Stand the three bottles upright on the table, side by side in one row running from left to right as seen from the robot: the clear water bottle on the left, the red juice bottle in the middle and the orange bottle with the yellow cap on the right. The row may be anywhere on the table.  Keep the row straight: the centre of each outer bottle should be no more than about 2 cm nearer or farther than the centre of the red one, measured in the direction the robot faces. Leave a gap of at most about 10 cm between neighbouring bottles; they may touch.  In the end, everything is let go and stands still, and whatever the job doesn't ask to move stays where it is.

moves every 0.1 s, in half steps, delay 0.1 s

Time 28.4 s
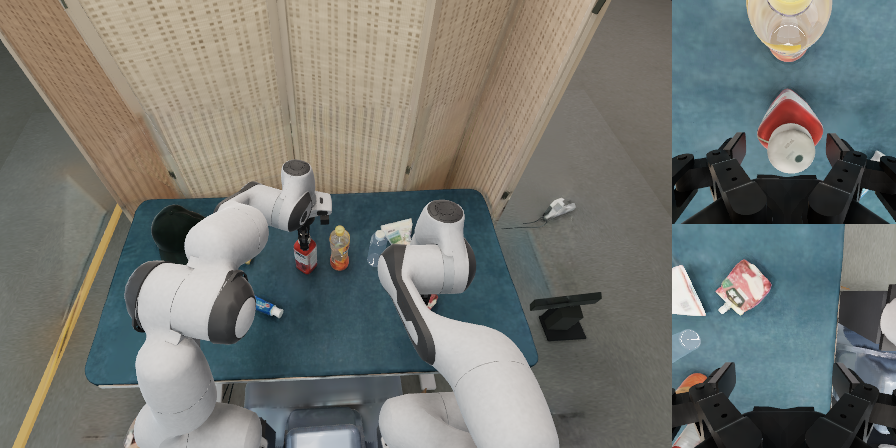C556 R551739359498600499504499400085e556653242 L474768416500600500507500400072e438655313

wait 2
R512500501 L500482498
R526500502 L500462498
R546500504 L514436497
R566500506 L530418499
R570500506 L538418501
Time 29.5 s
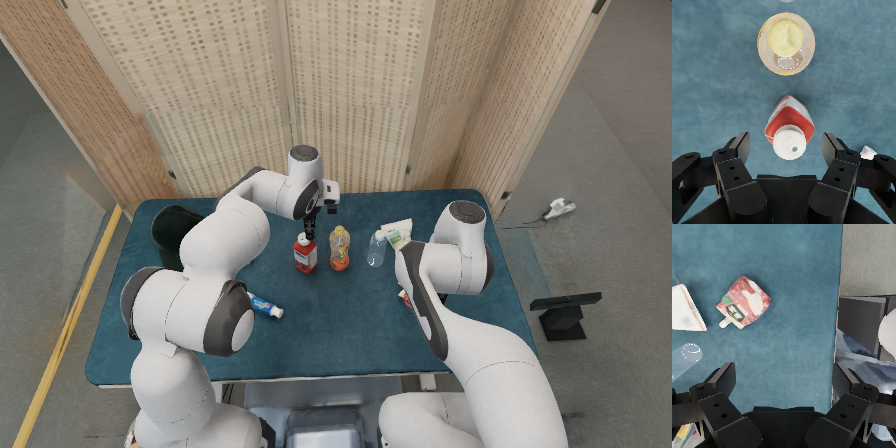C556 R561739359497600499503499400085e556653242 L481753415500600502505502400065e439653308

R531498511 L613510516494494498500
R521498512 L611516521494494499500
R517500511 L610518525496494500500
R517500509 L610518527496496500500
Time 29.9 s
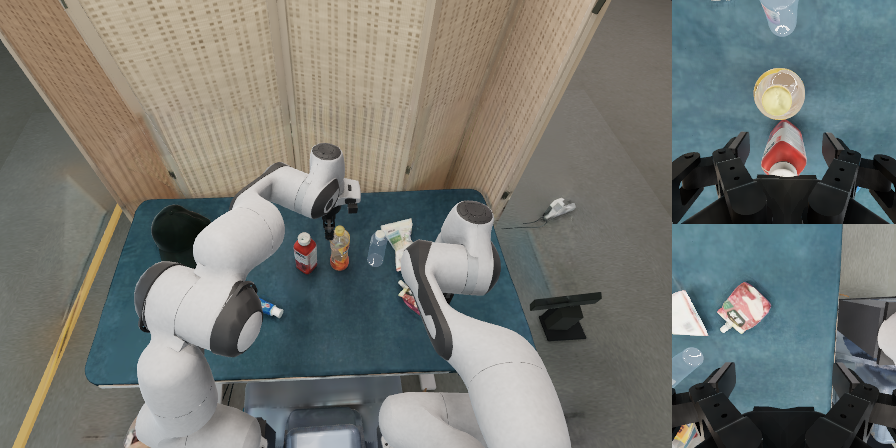C556 R564738359497600499503499400085e556653242 L497752415501600502505502400065e443655311

R515502509 L608516527496496500500
R511502509 L610516527496496502500
R507502507 L612514528496494502500
R504500504 L610514525496494502500
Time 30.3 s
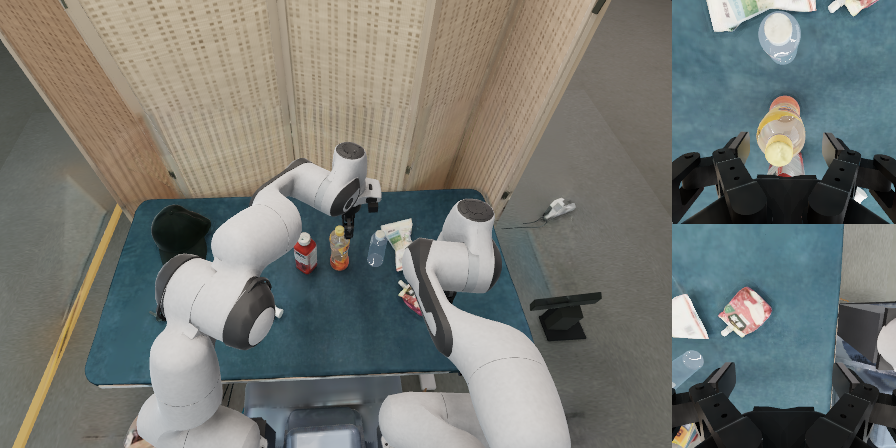C556 R566739360498600499504499400085e556652243 L511752416500600502505502400065e449660316

L610520525496494500500
L602522525496494500500
L592524524496494500500
L580524523496494500500
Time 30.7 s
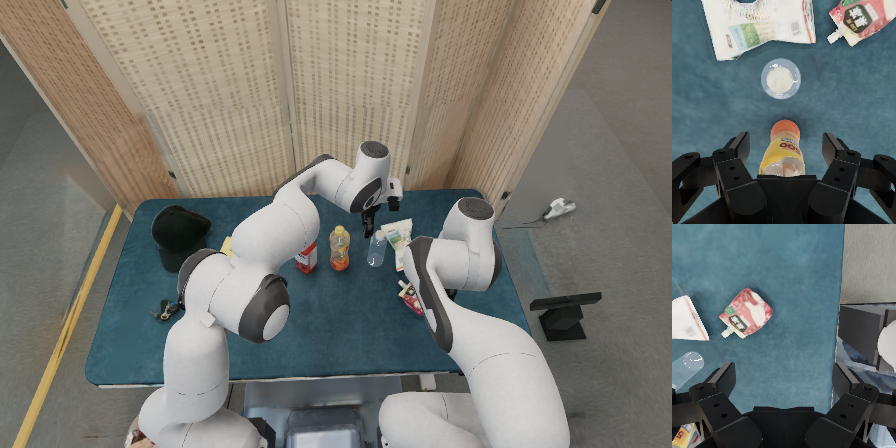C556 R566739360498600498504498400085e556652244 L523752417500600502505502400065e454664321

L558522521496494500500
L545528518496494500500
L533534515496494500500
L529536512496494500500
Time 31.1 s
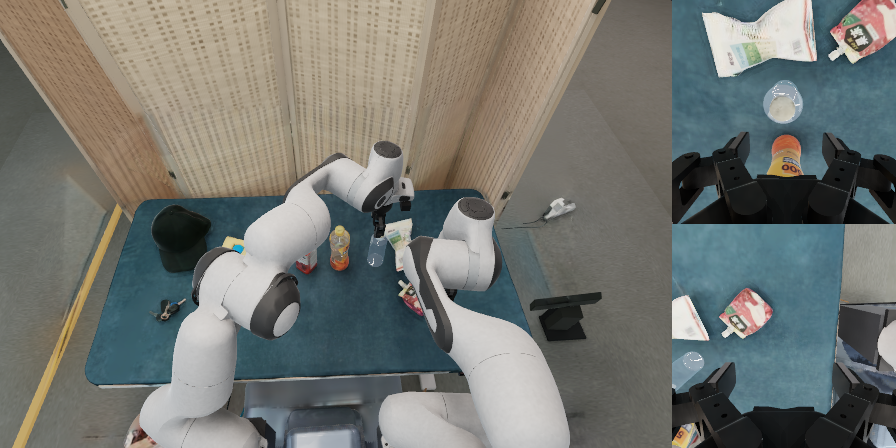C556 R566739360498600498504498400085e556652244 L530754418501600501505501400065e457669324

L527536512496494502500
L527534510
L529532510
L529532510
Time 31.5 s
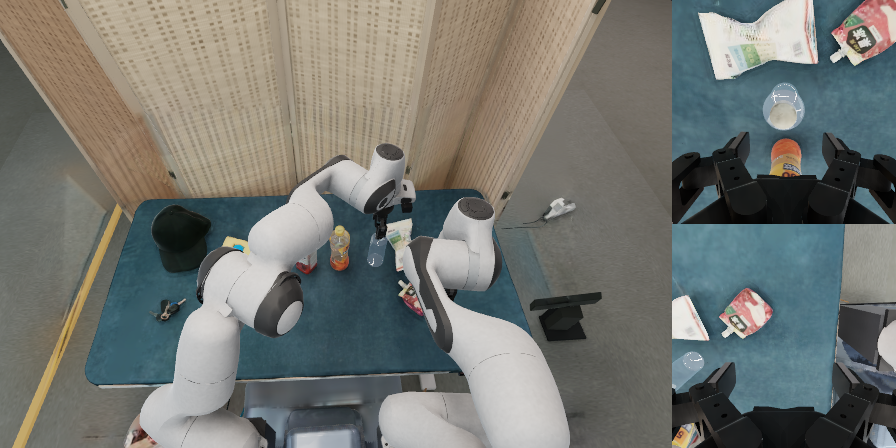C556 R566739360498600498504498400085e556652244 L532757419500600501505501400065e459671326

L527532510
L523526510
L521522512
L519518512
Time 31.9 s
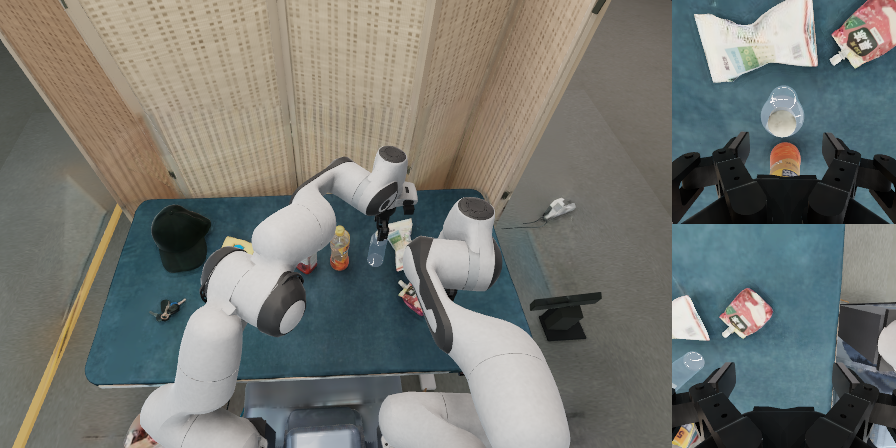C556 R566738360498600499504499400085e556652244 L533759419500600500505500400065e460672326

R498502496 L517516511
R498502496 L517516511
R498504496 L517516509
R498504496 L515514509
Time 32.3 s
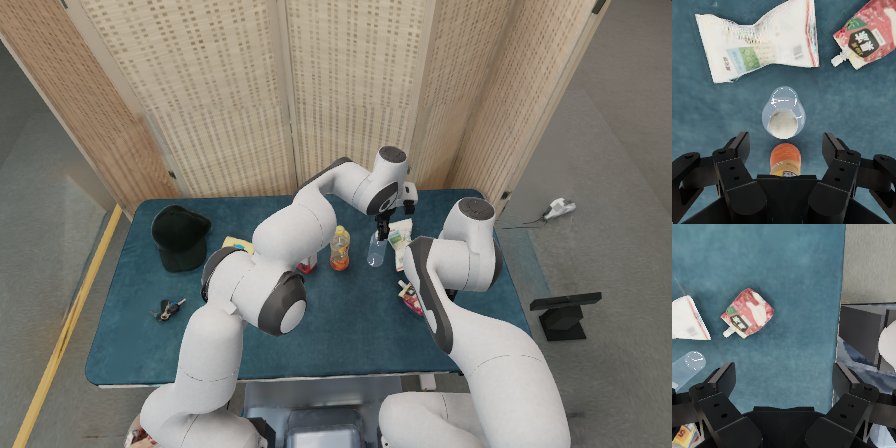C556 R566738360498600499504499400085e556652244 L534760419500600500506500400065e460673327

R498504496 L512510505
R498504496 L508504503
hold
L498494500
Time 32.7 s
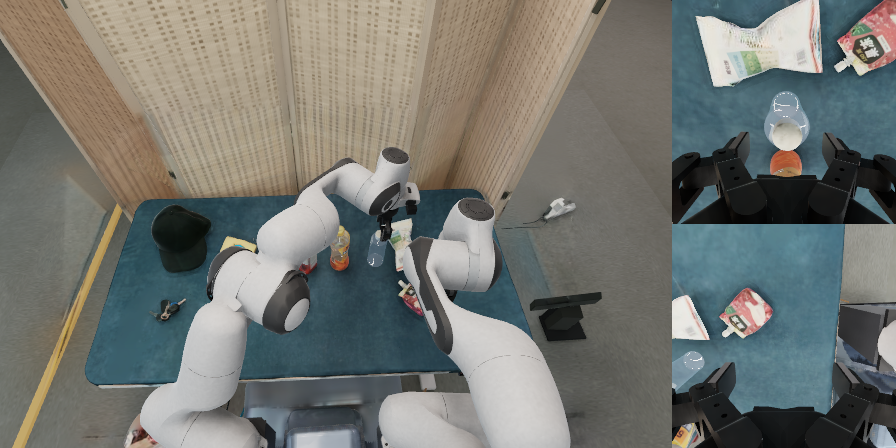C556 R566739360498600499504499400085e556652244 L536762420500600500508500400065e461675329

L496494498
L496496498
L496498496
L496498496
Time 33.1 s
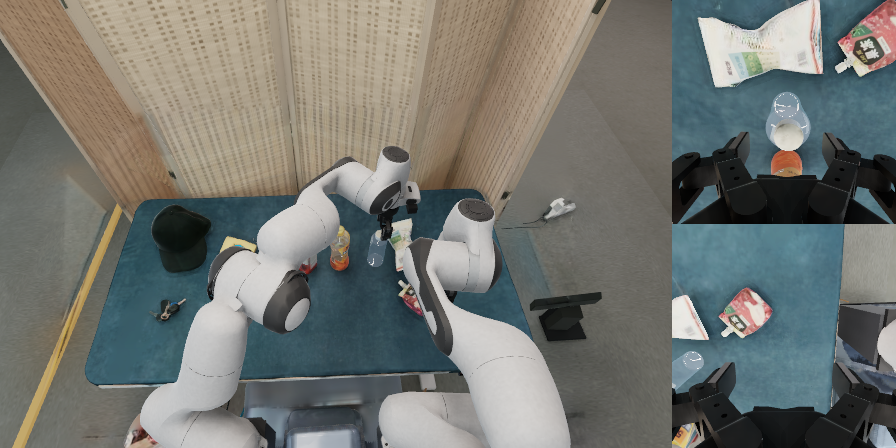C556 R566739360498600499504499400085e556652243 L536762420500600500508500400065e461676329

L496498496
L496498496
L496498496
L496498496
L496498496
L496498496
L496498496
L494498498
L494498498
L494498498
L496500498
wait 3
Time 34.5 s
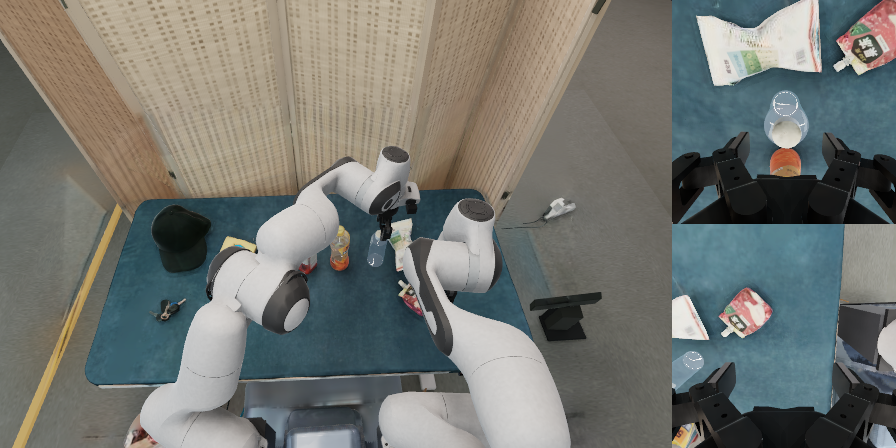C556 R566739360498600499504499400085e556652243 L535761420500600499508499400065e461675329

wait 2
L502510502
L500520500
L500530500
L500538502
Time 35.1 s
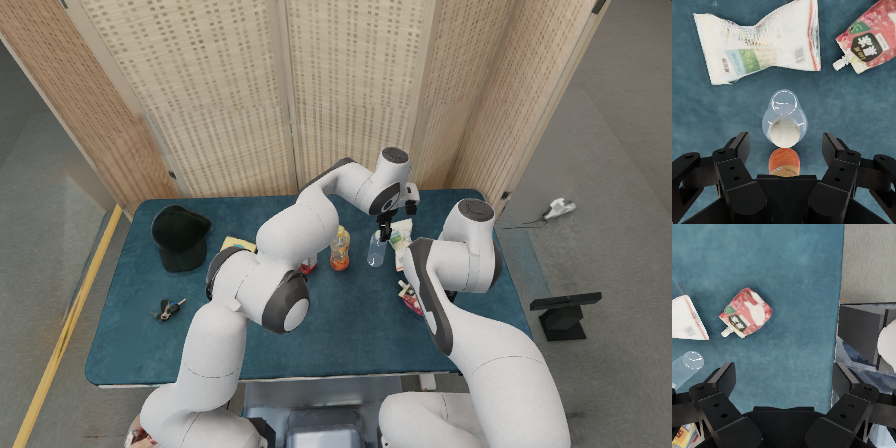C556 R566739360498600499504499400085e556652243 L535762419499600499508499400065e461675329

L500540504
L501542506
L503532508
L505522510
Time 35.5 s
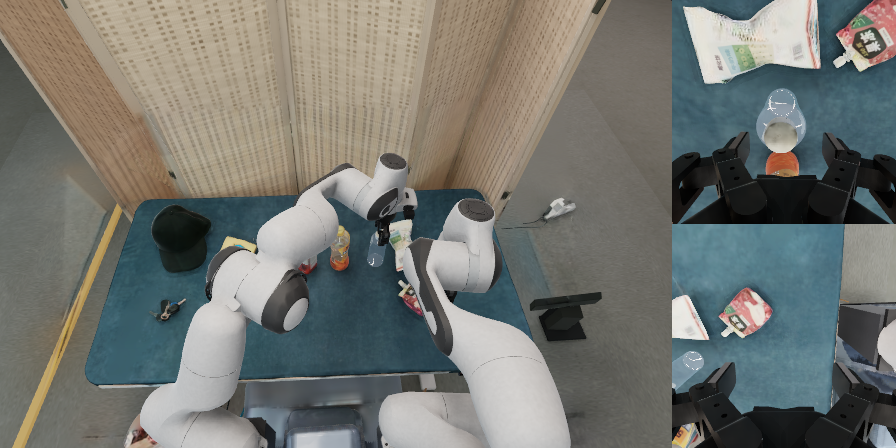C556 R566739360498600499504499400085e556652243 L534767418499600499508499400065e461675329

L507514511
L507512513
L507510513
L505510510
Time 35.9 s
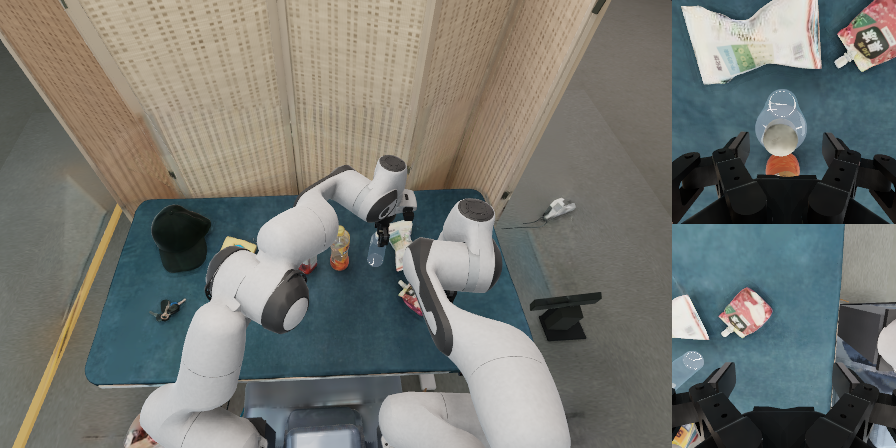C556 R566739360498600499504499400085e556652243 L534768418500600499507499400065e461675329

L503508508502500498460
L503504506502500498460
L501500506500500500460
L500498502500500500460
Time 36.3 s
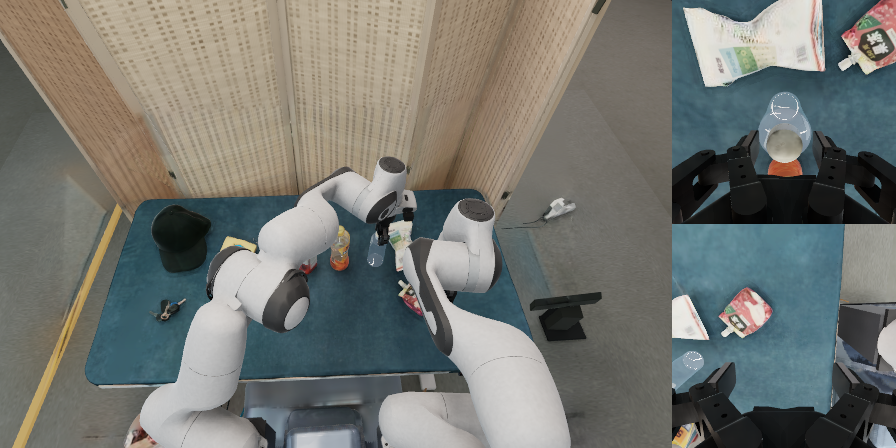C556 R566739360498600499504499400085e556652243 L535770419501600500508500400041e461676329

L502496502500500500467
L502496500500500500471
L502496500500500500471
L502496500500500500471
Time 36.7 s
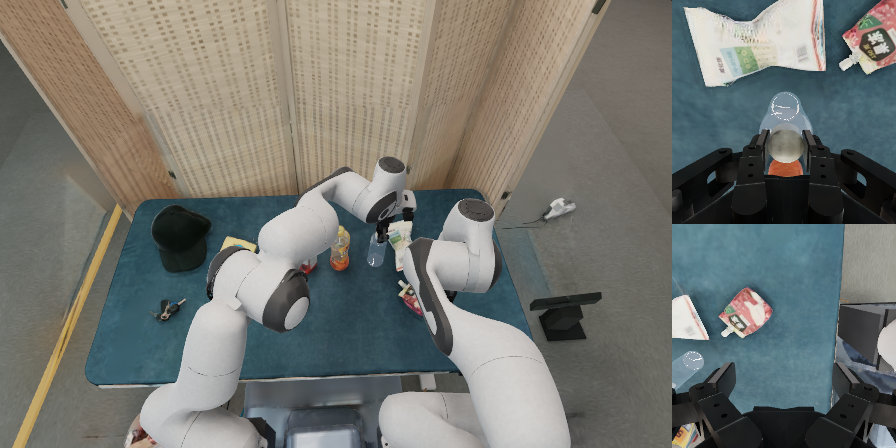C556 R566739360498600499504499400085e556652243 L534770420501600500508500400029e461676329

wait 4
L502474500
L500450498
L492412475
L484378450
L475384422
L465402397
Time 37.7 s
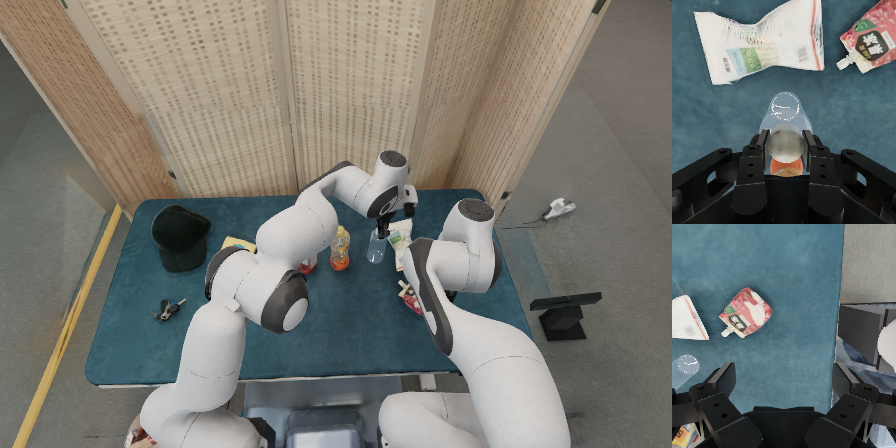C556 R566739360498600499504499400085e556652243 L534762419500600501508501400029e460673327

L458430378
L459460388
L453480388496498498490
L451488389496496496490
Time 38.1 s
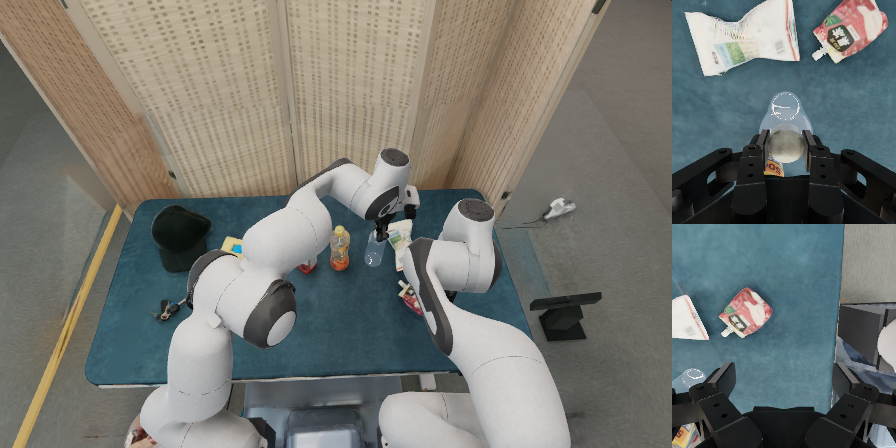C556 R566739360498600499504499400085e556652243 L531752409498600501506501400029e456663318

L448492383499496494490
L452490400499496494490
L438486404499494494490
L426484407501494494490
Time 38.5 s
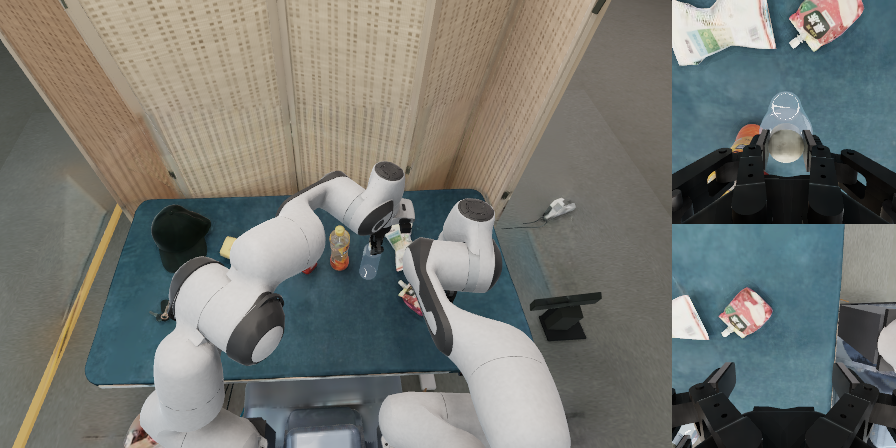C556 R566739360498600499504499400085e556652243 L526753397498600500505500400029e452657310

L413484408501496494490
L424486421501496494490
L414486430501498494490
L407486442501498492490
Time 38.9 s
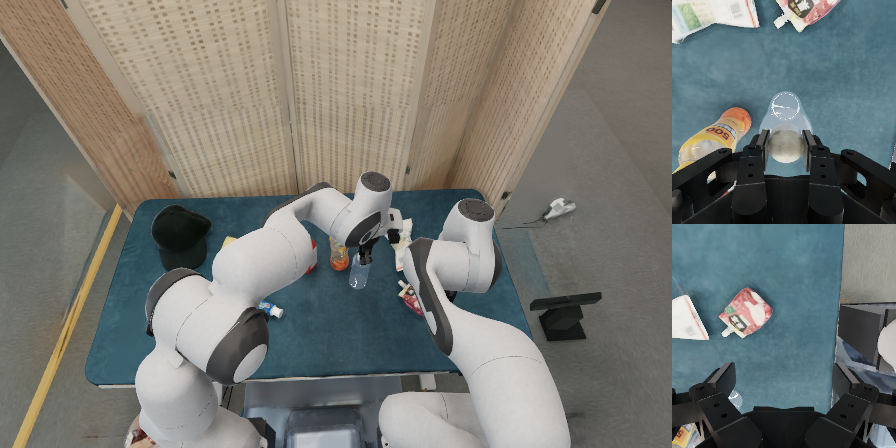C556 R566739360498600499504499400085e556652243 L517752389497600499507500400029e447652301

L396488449501500492490
L409488458501500492490
L407488466502500494490
L404488470503498492490
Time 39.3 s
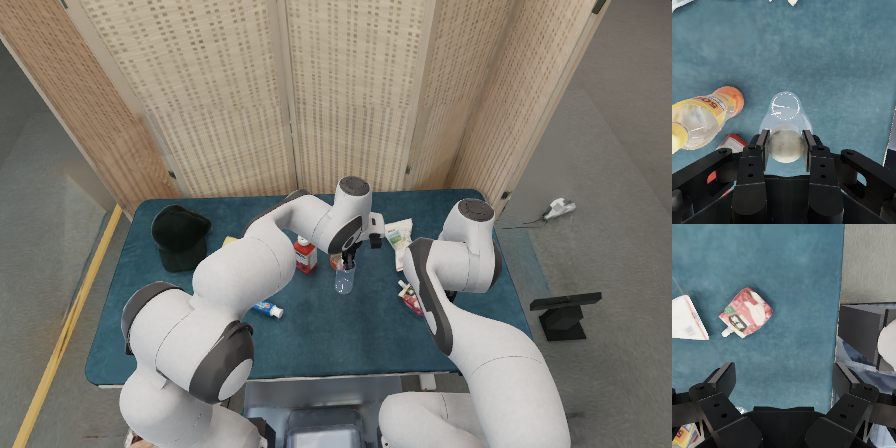C556 R566739360498600499504499400085e556652243 L505752386497600499507499400029e442648294

L400490473503498492490
L414490475503498492490
L410490474503498492490
L410488474503500492490
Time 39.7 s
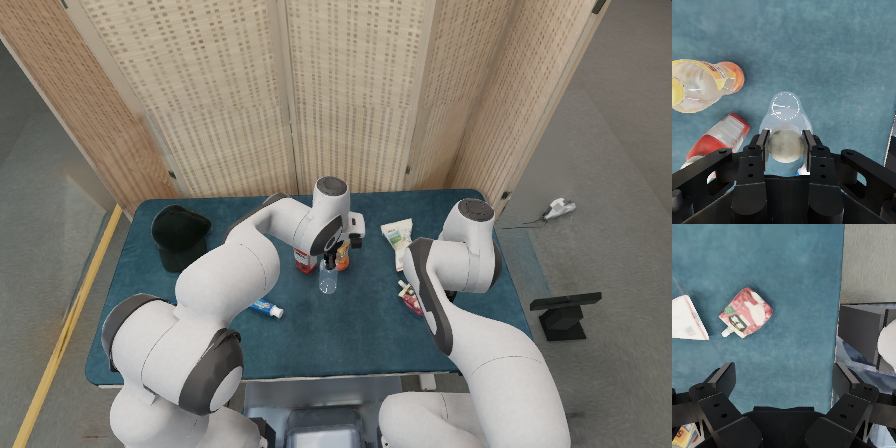C556 R566739360498600499504499400085e556652243 L492752386497600499507499400029e439647289

L402488474503500492490
L418488473503498492490
L414490473503498492490
L414490473503498492490
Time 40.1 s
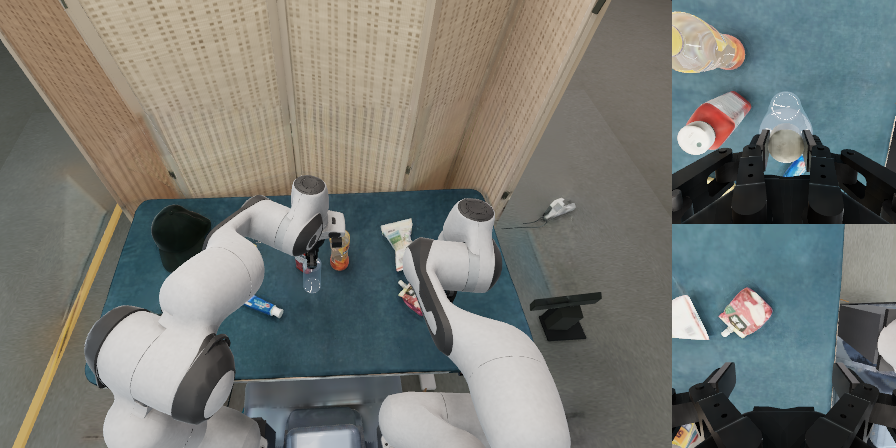C556 R566739360498600499504499400085e556652243 L480752386497600499507499400029e436646285

L406490474503500492490
L422490475503500492490
L417490481505498492490
L417490485505498492490
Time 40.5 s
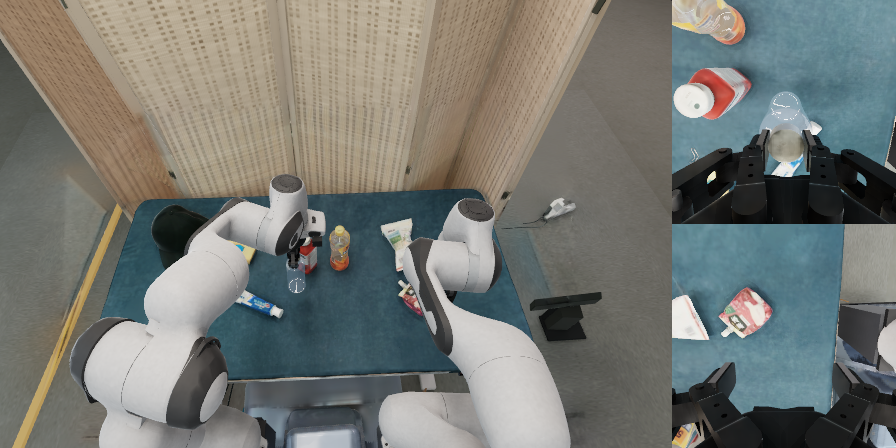C556 R566739360498600499504499400085e556652243 L466751387497600498507498400029e433645282

L410492490505500492490
L425492488505500492490
L431492506504500494490
L440492525504500494490
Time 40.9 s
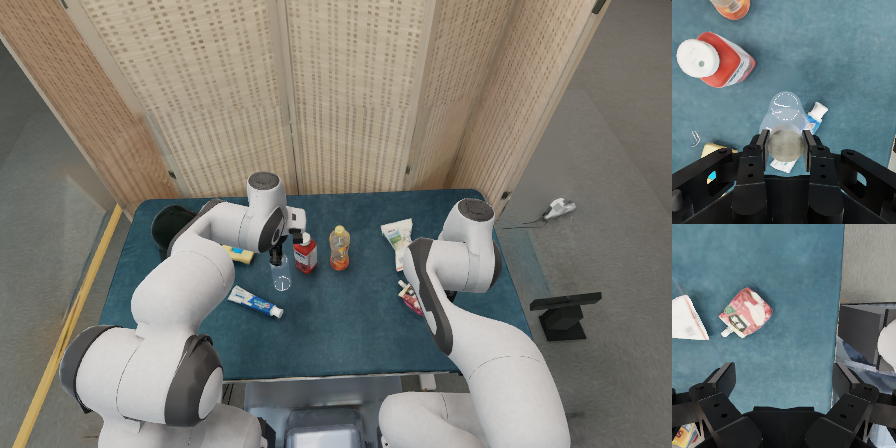C556 R566739360498600499504499400085e556652243 L455751389498600498507498400029e432645282

L442492543504500494490
L456492540
L473500562
L487508577
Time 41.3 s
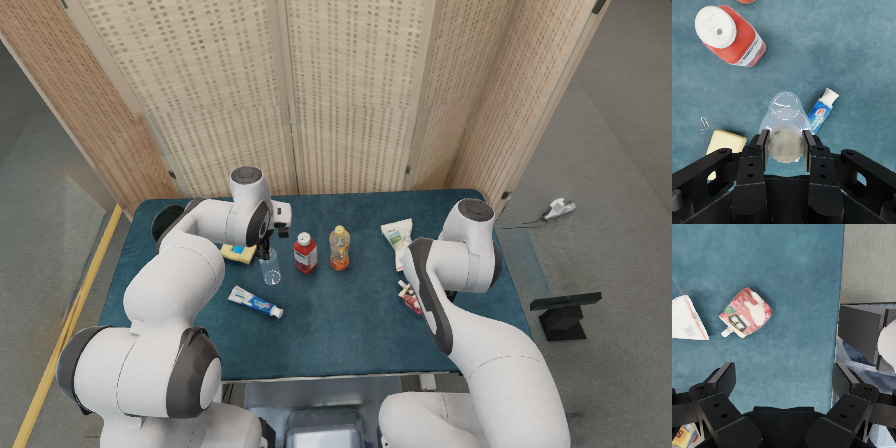C556 R566739360498600499504499400085e556652243 L447750394499600500508500400029e431645284

L498514594
L499516580
L498534572
L497546556
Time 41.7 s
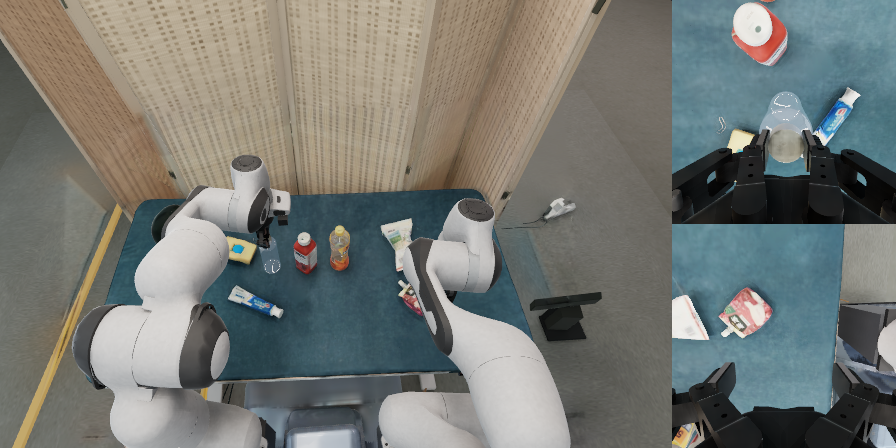C556 R566739360498600499504499400085e556652243 L446752404499600500508500400029e432647293

L496552546
L497548538
L495536530
L496526520
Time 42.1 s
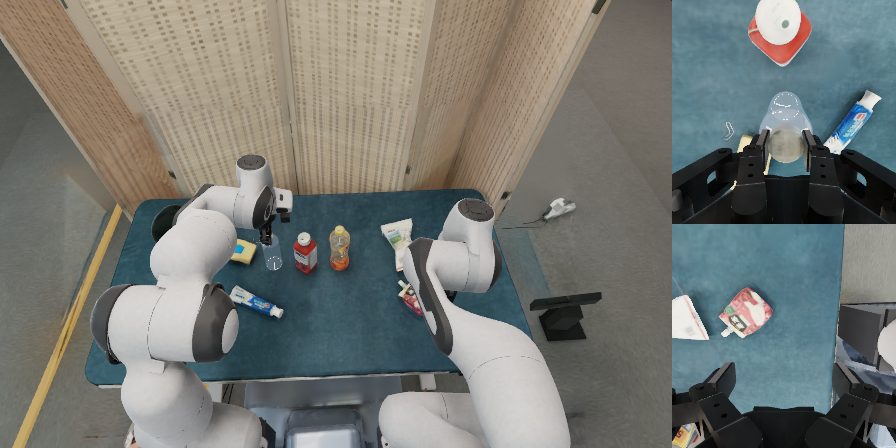C556 R566739360498600499504499400085e556652243 L446761412499600499508499400029e433650303

L497518512
L498514506
L496514502
L496514502
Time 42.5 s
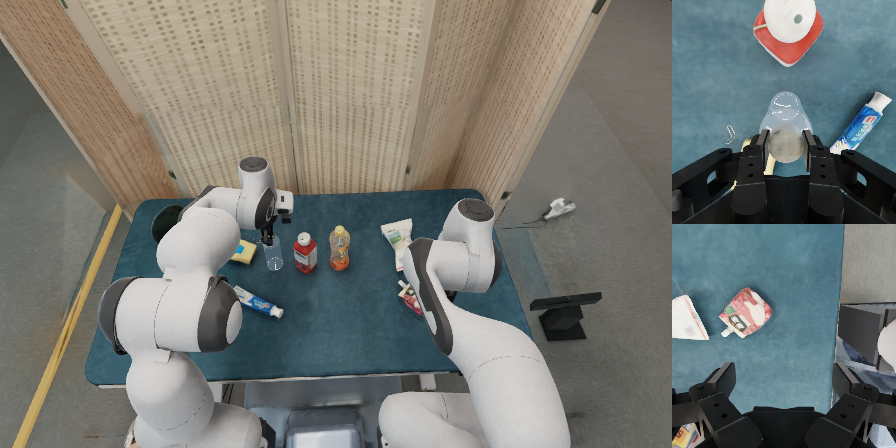C556 R566739360498600499504499400085e556652243 L447764413499600499508499400029e434651306

L496516500
L496516500
L496512498
L496506498
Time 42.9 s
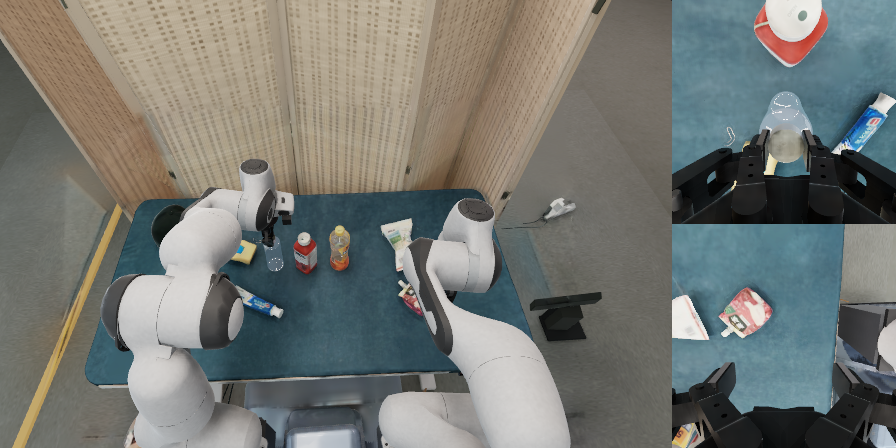C556 R566739360498600499504499400085e556652243 L447767414499600499507499400029e434652308

L496500496
L496496496
L496496496
L496496496
L497496494
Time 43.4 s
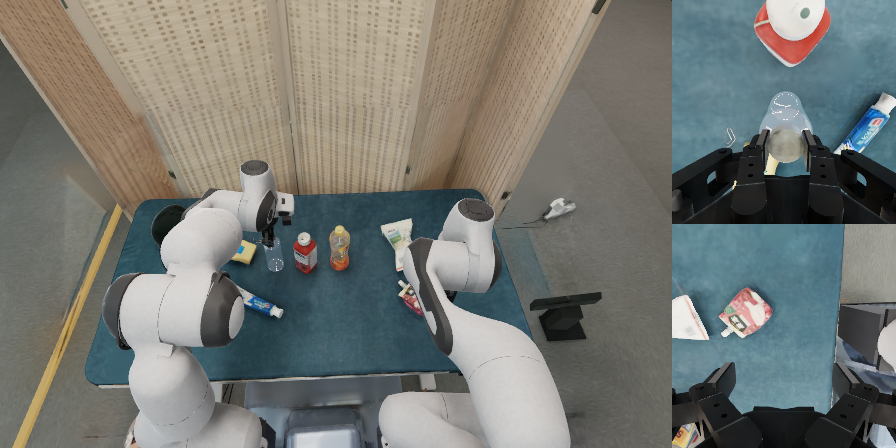C556 R566739360498600499504499400085e556652243 L446767414499600499507499400029e434652308

L499496492
L503498490
L505496488
L505496490
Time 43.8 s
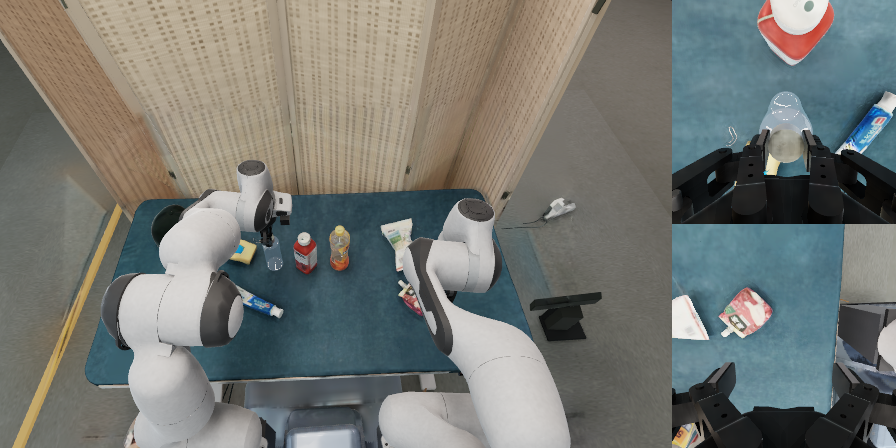C556 R566739360498600499504499400085e556652243 L445768414500600500507500400029e433652308

L505494490
L502492494
L500492496
L500494498
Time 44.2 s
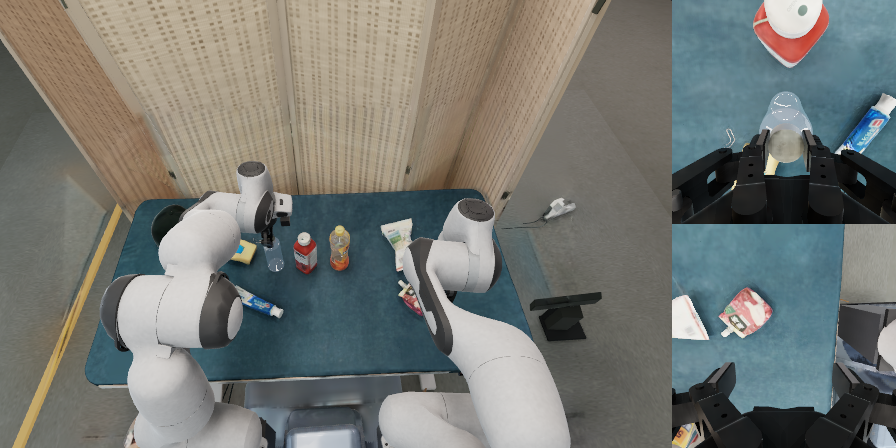C556 R566739360498600499504499400085e556652243 L446767413501600500507500400029e433652307

hold
hold
hold
hold
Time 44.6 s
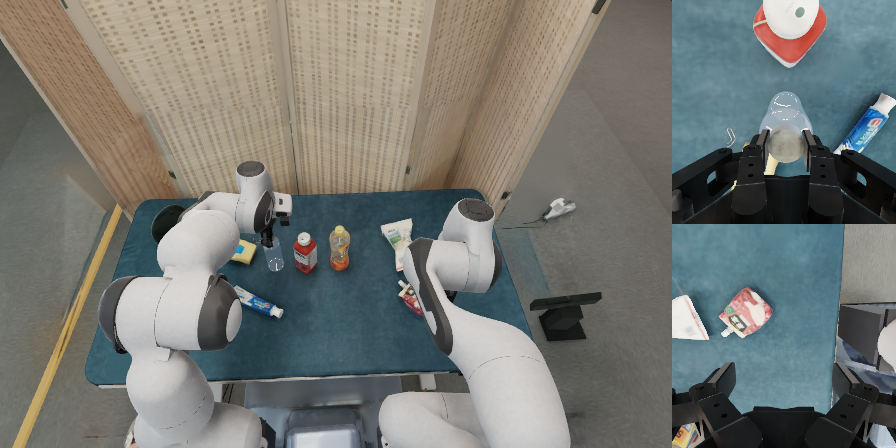C556 R566739360498600499504499400085e556652243 L446767413501600500507500400029e433652307

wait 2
L500510502
L500516502
L500520502
L500524504
L499520506500500500536
L501518508500500500536
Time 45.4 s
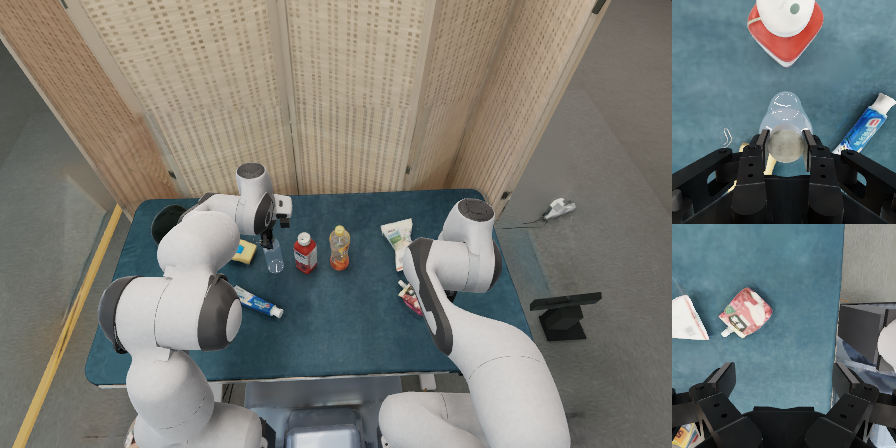C556 R566739360498600499504499400085e556652243 L446768412501600500507500400029e433652307

L501514510500500500536
L501514510500500500527
L501514508500500500514
L501514508
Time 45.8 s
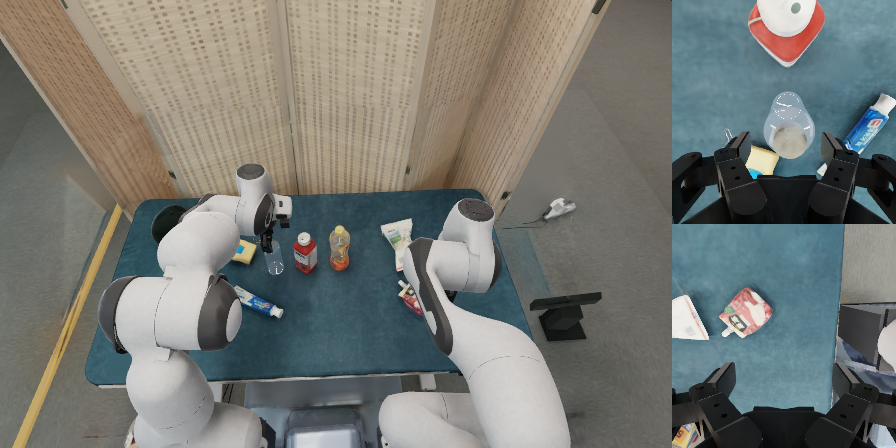C556 R566739360498600499504499400085e556652243 L446768412501600500507500400064e433652307

L499514506
L499516506
L499516506
L501514506
L501510506
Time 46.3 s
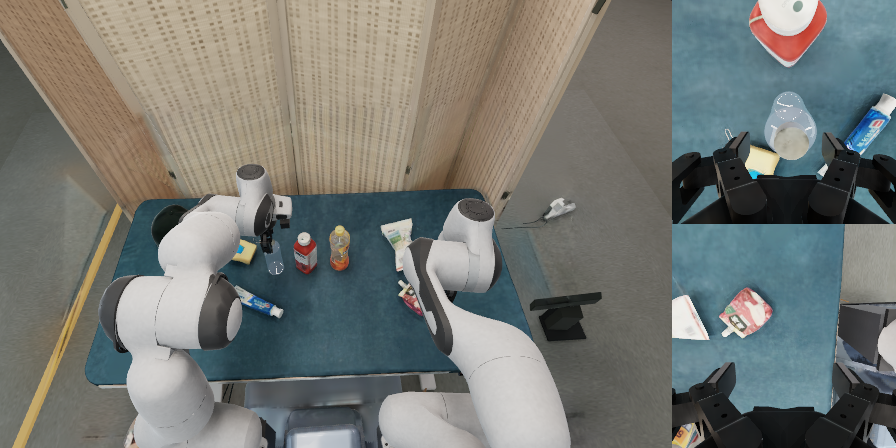C556 R566739360498600499504499400085e556652243 L446769413501600500507500400065e433652307

L502502504
L502498504
L500476502
L500458500
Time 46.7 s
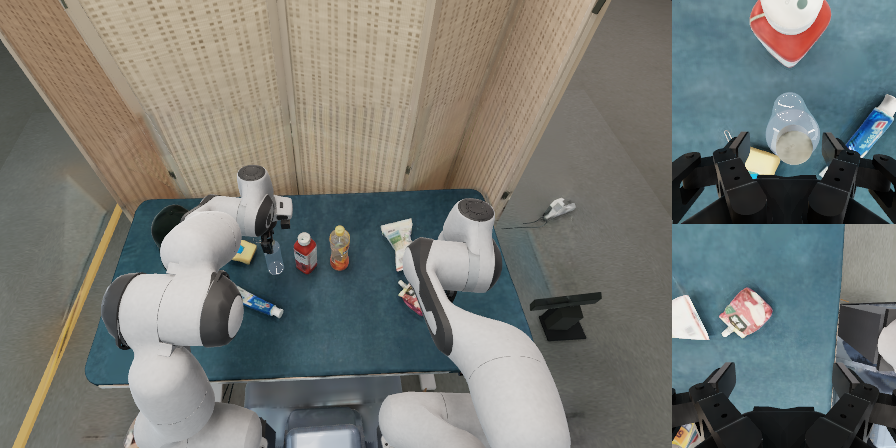C556 R566739360498600499504499400085e556652243 L446770413501600500507500400065e433652308

L500422498
L499390490
L497374486
L498370480
